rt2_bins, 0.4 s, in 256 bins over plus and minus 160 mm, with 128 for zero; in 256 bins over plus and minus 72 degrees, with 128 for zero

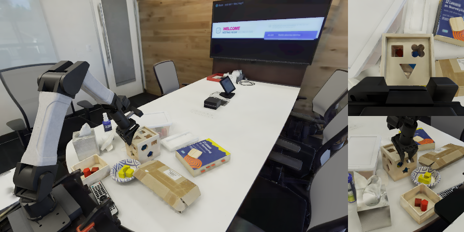R 406 158 127, 39 -7 -92, -16 -99 1, 39. Camera -10 -493 640, 70 56 -45, 62 -79 -2

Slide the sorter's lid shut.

0 128 128 128 128 128 128 120
